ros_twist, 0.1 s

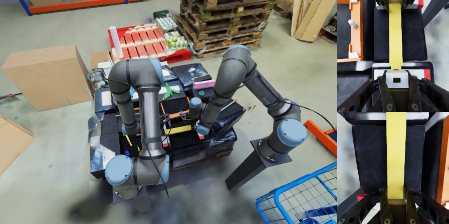R 389 -80 15, 0 0 -100, 100 1 0, 45. L 388 147 37, 1 -26 -96, -100 -1 0, 57. Camera -264 245 1146, 59 -12 -79, -22 -98 -1

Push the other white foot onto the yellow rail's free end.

right_twist: {linear: {x: 0.000, y: 0.000, z: 0.000}, angular: {x: 0.00, y: 0.00, z: 0.00}}
right_gripper: {position: 0.005}
left_twist: {linear: {x: 0.000, y: -0.013, z: 0.000}, angular: {x: 0.00, y: 0.00, z: 0.00}}
left_gripper: {position: 0.018}
